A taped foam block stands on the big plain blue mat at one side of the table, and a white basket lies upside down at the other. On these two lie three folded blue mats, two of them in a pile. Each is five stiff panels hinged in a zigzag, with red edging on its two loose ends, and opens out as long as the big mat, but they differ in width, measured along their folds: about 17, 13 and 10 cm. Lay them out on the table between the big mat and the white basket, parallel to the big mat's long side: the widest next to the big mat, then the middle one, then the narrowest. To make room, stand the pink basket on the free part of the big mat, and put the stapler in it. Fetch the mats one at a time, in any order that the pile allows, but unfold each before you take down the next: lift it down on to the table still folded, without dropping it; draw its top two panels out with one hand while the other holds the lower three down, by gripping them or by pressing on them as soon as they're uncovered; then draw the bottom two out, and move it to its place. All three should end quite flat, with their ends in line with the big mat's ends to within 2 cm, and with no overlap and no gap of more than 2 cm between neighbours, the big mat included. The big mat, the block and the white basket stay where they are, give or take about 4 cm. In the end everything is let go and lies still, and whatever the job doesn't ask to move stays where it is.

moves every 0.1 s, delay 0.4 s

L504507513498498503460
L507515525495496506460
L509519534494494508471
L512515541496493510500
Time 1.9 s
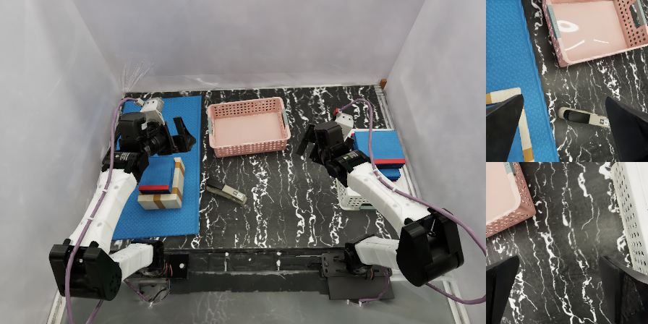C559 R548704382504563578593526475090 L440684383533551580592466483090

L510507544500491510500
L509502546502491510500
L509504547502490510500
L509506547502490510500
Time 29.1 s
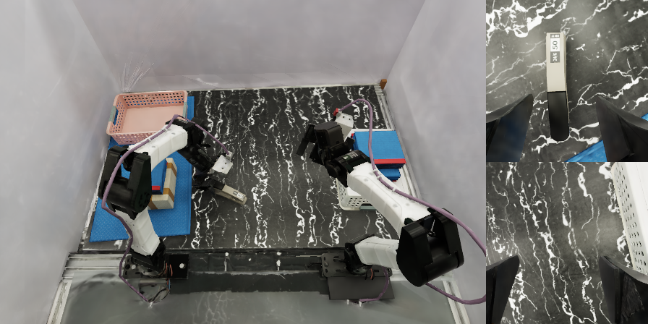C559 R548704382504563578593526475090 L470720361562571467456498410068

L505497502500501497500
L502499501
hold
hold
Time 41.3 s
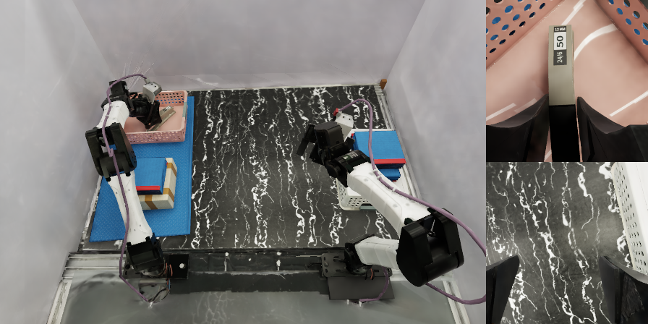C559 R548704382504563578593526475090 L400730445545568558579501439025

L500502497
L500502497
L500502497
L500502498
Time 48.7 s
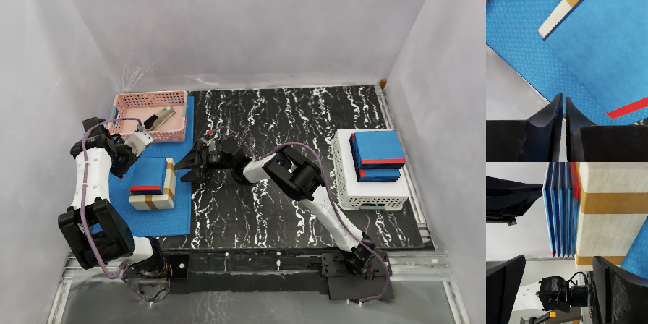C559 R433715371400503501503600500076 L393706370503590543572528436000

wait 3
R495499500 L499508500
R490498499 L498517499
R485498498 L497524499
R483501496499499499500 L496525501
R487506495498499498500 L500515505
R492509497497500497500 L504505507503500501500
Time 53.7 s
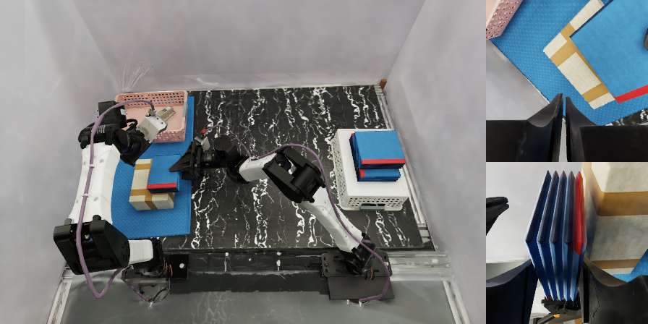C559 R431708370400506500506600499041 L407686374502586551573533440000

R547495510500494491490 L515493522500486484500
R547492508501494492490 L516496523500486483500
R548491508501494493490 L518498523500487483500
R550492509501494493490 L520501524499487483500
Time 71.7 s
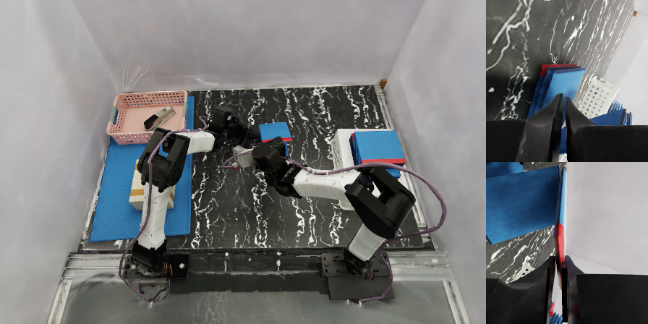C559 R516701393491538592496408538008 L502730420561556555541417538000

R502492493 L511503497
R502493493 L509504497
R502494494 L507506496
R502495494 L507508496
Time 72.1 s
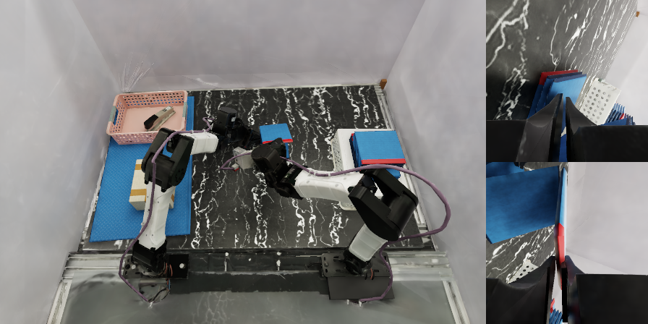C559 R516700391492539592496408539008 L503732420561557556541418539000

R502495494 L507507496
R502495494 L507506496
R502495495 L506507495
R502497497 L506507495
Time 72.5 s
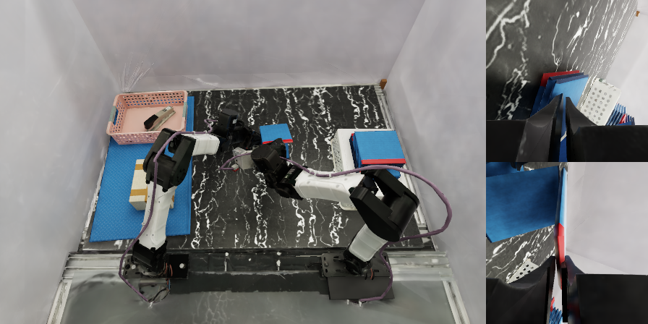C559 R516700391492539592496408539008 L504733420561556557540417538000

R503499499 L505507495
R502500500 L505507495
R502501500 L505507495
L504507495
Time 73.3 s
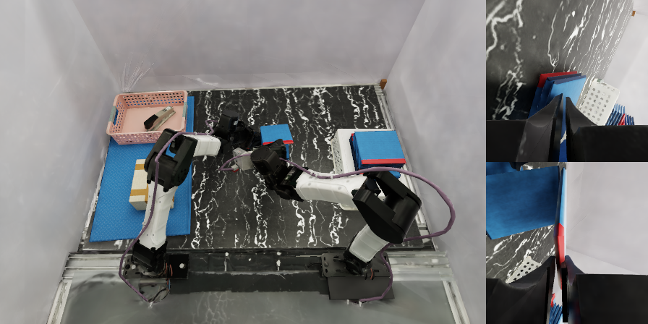C559 R517699389493538592497408538008 L506733420561554558539416536000

L499506497
L499506497
L499506497
L499506497
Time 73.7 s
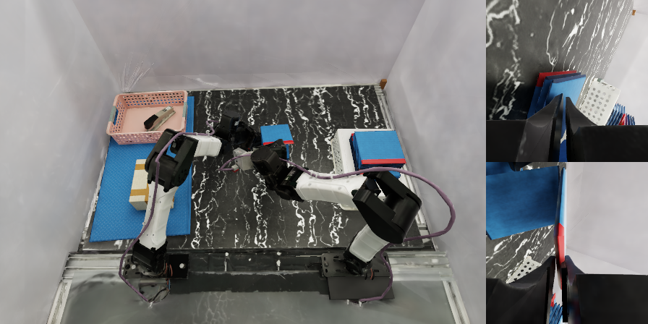C559 R517699389493538592498407538008 L506733419561554558540416536000

L499506497
R501492487 L499505497
R502485474 L499505497
R503479462 L499505497
R503484469 L499505497
R503491468 L499505497
R503499464497501500493 L498506497
R503502455496500499493 L498506497
R503502465496500500493 L498506497
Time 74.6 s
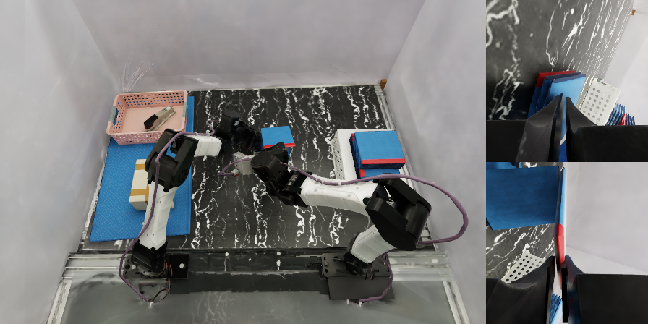C559 R517693381493535593497406535008 L506733420561553559539415536000

R504507465497501500493 L499506497
R504512463497501501493 L499505497
R504517454 L498505498
R504514464 L498505498
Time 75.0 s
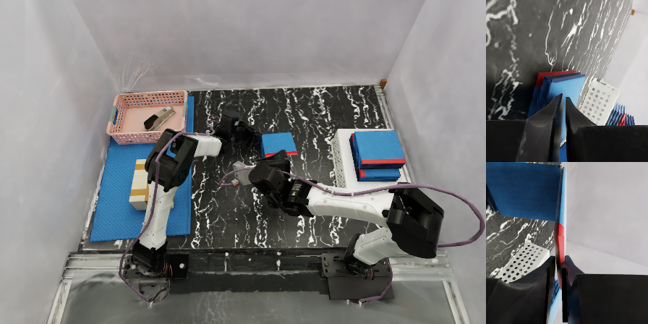C559 R518691371493536593497407536008 L506733420561553558539415536000

R504518467 L498505498
R504524467497501501493 L499504498
R505531461 L499504498
R504528469497501499493 L499504499
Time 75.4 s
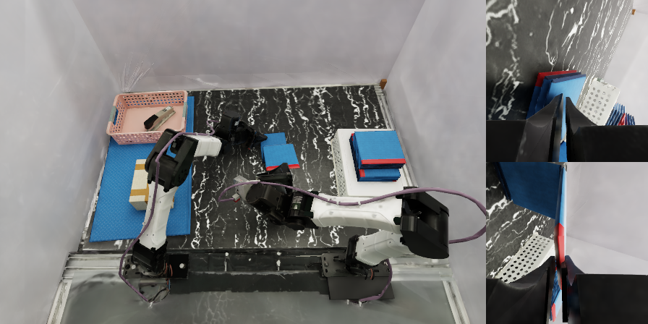C559 R518693360493536593496407536008 L506733419561553558539415536000

R504533472498502498493 L498504499
R505537475498502498493 L499504499
R506541474498502498493 L499504499
R507538479497501498493 L499504499
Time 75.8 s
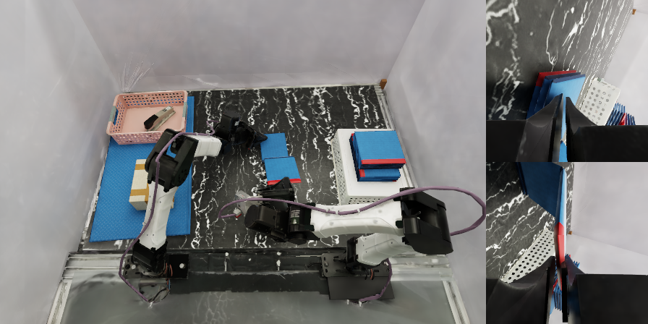C559 R519698350491536593498407536008 L506733419561554558540416536000

R507537484495501498493 L498503499
R506536488494501498493 L498503499
R506535490494502497493 L499504499
R505534492494502497493 L499504499
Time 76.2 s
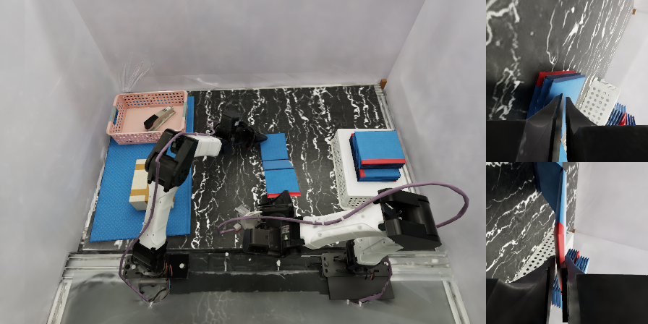C559 R519705344492533594499406533008 L506733419561554558540416536000

R506530493494502497493 L498504498
R507527494494501497493 L499503499
R507525495495501497493 L499504498
R506523495496501497493 L499504498
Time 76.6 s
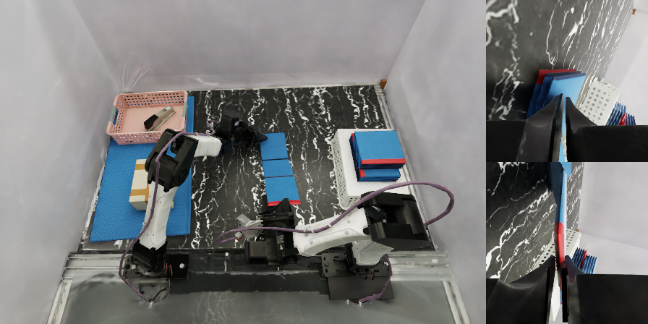C559 R519711341491533594499406533008 L506733419561553558540416536000

R506522496496502497493 L499503499
R505519496497502497493 L499503498
R506516497497502497493 L499503498
R506513498497502497493 L499503498
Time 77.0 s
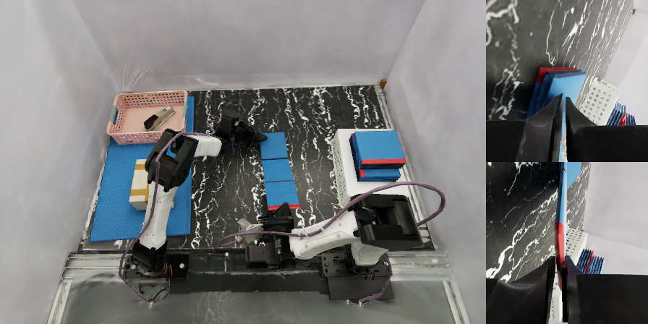C559 R519715340491535593499406535008 L506733419561554558540416536000

R507510498497501497493 L499503499
R507510498497501497493 L498504498
R507510498498501497493 L499504498
R506509499498502497493 L498503499
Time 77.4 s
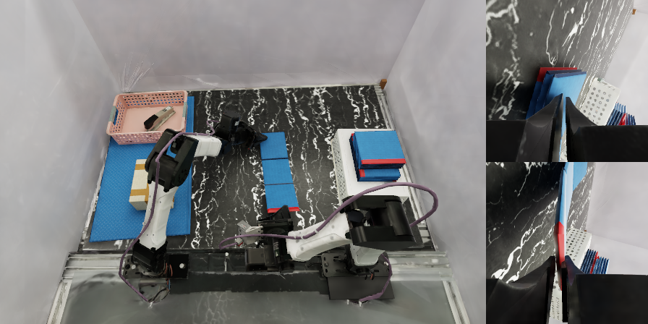C559 R519718339491536593499407536008 L506733419561554558540416536000

R506508499498502497493 L499503498
R506507499498501497493 L498504499
R506503499499501498493 L498504499
R505501500 L498503499
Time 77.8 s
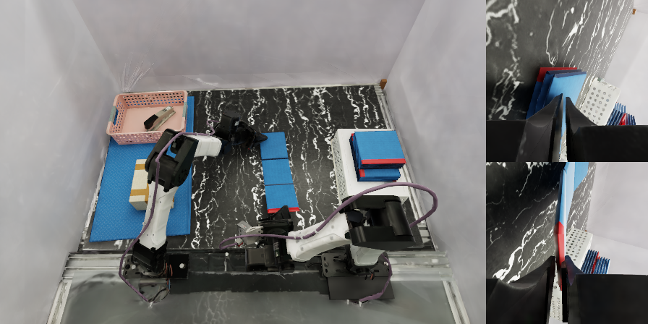C559 R519719339491536593499407536008 L506733419561554558540416536000

R504501500 L498503499
R503500500 L498503500
R502500500 L498504500
L498503500
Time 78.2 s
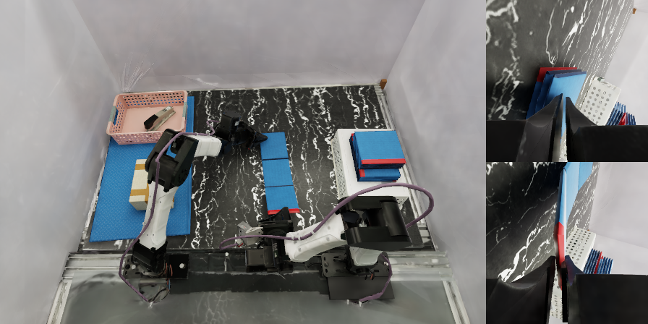C559 R519720339492537592499407537008 L506733419562554558540416536000

L498503500
L497503500
L497504500
L495489499
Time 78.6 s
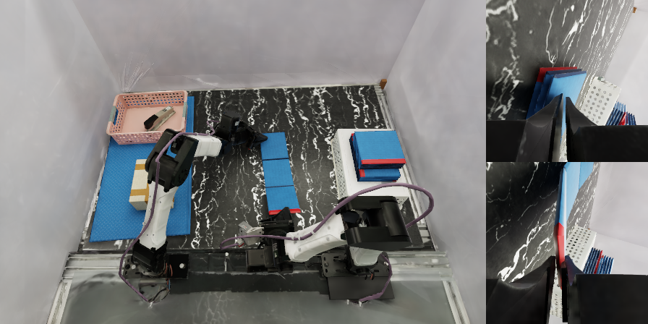C559 R520720339493538592499407538008 L506733419562554557540416536000

L493474498
L491460497
L491460498
L484453493503499498500
L478446491507498495500
L471439486510498493500
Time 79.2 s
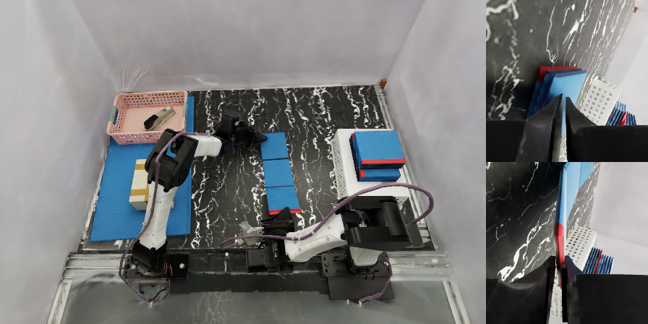C559 R520720339493538592499407538008 L506733418561557555542417538000

L477437494512498491500
R499489505 L484433495516498488500
R500478510 L492431493519499486500
R500469514 L495432483520499485500
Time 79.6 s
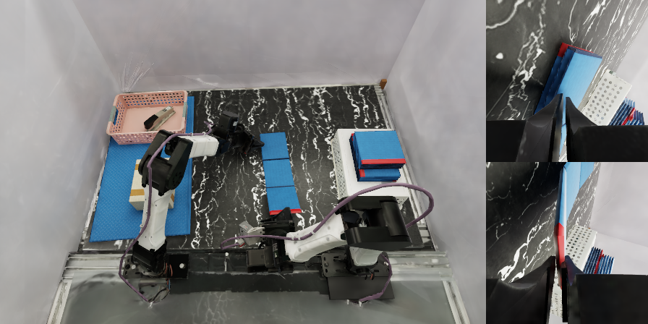C559 R520720339493538592499407538008 L500734408558565549547424545000

R499471512 L501430495522499485500
R498481508 L507428512523499484500
R496491503500497497493 L513429524522499485500
R495484507500497498493 L515438511521497485500
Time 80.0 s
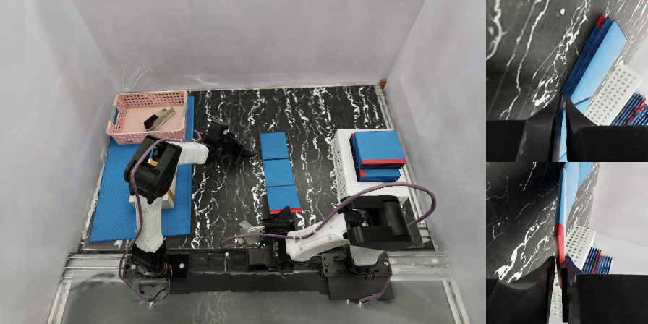C559 R521717340493538592499407538008 L492734396556568547548427549000

R496474511 L515444495520496485500
R496465516 L516447482520494485500
R495469513 L516442495520494485500
R492479508 L522445506521491485500
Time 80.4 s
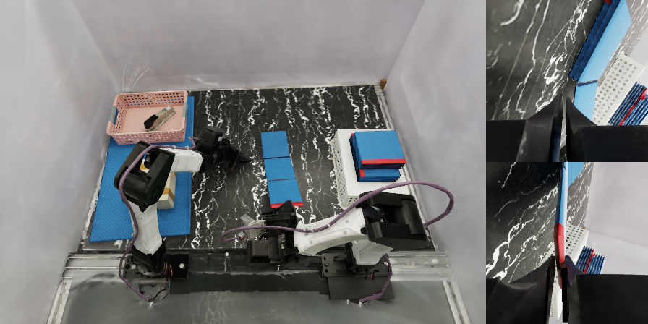C559 R521713342493537592497407537008 L491732393557566549547425546000

R490487504 L527450513520489485500
R490490502 L530461506519488486500
R489490502 L527459508517490485500
R490491502500498503493 L529465522516489485500
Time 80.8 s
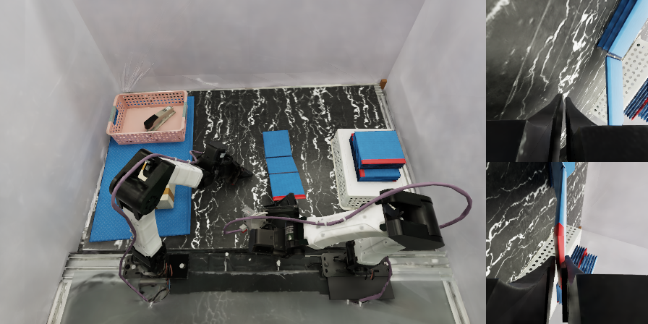C559 R523707346494537592497407537008 L493735380557566548548425546000

R490491501500499503493 L529469534514488485500
R493494501500499503493 L530473538513488486500
R495496500499500503493 L530472537512490487500
R498499500 L523477533510492490500
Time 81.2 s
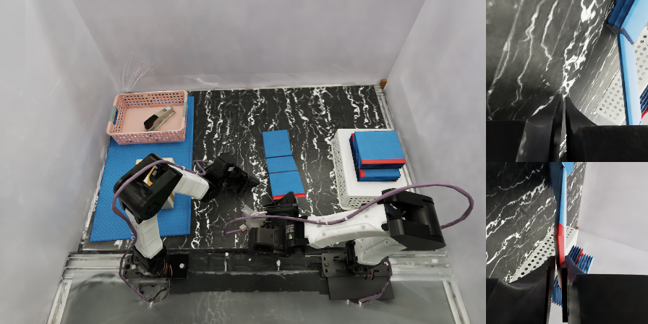C559 R522706346493538592495407537008 L499738373555565552548424544000

L516481530508493492500
L512485527507494493500
L508485522506495494500
L505488519505496495500
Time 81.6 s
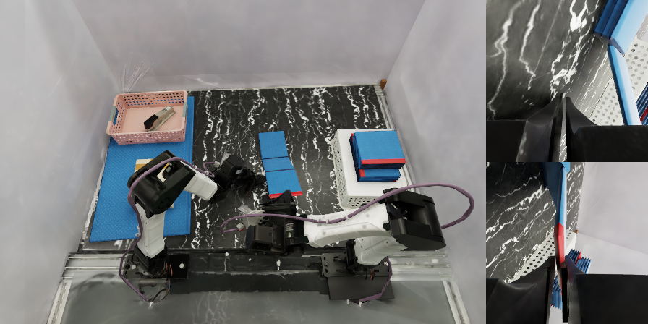C559 R520705346492538592497407538008 L505740378554561558542421544000

L503490518504496496500
L502493518503496497500
L501496518503496497500
L499498517502496498500
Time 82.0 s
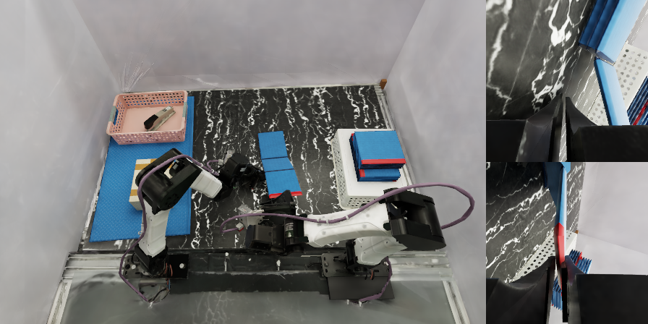C559 R520705346491538592497408538008 L508740382555558560539419543000

L498498515502496498500
L498497513502496499500
L496497511501496499500
L496497511501496499500
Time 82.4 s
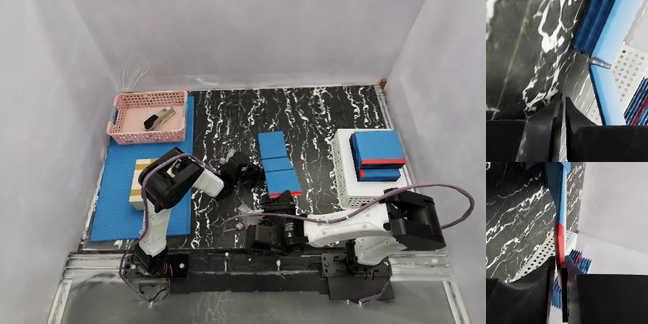C559 R520705346491538592497408538008 L510740384556556561538417542000

L495497511501496499500
L495497510501496499500
L495497510501496499500
L495497510501496499500
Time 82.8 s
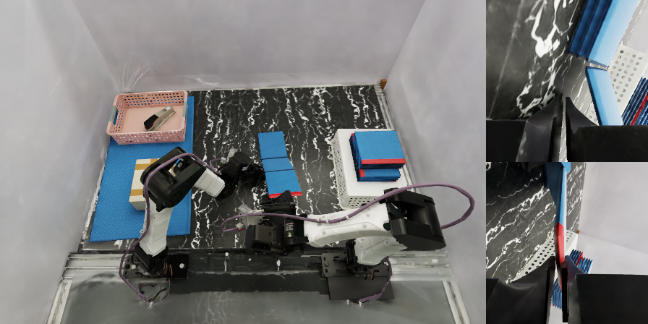C559 R520705346491538592497408538008 L510740384556555561537417541000

L494496525501496499500
L493495540501496499500
L493494541501496499500
L490494547501496500500
L488493548501496501500
L489493544501496500500
R500508497 L486493549502495500500
R500516493 L486492550502495500500
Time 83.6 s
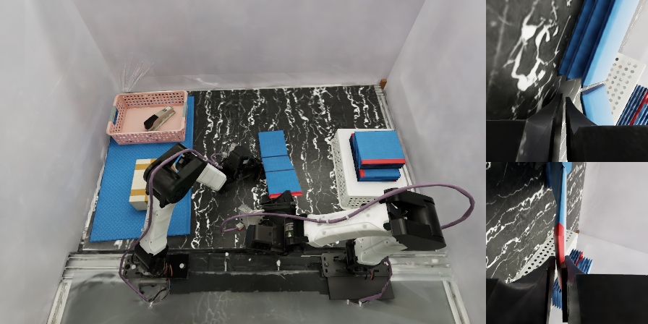C559 R520705346492538592497408538008 L511740391557555561537417541000

R500524490 L485491559503495500500
R501531488 L483490564503494500500
R503535486 L482489564503494500500
R504535486 L482488562503495500500
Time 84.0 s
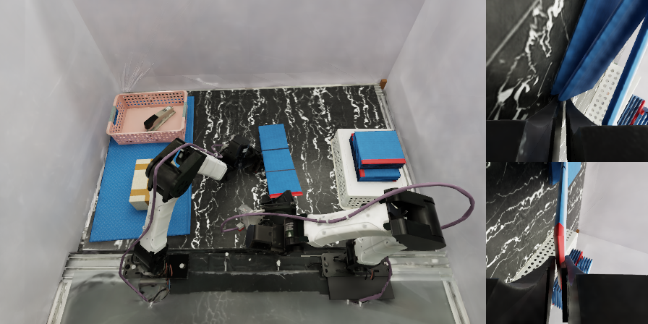C559 R520705346492539592498408539008 L511740401558556559538417542000

R500500500500500500493 L500500500500500500500
R500500500 L500500500
R499496501 L498502488
R498500499 L496499494
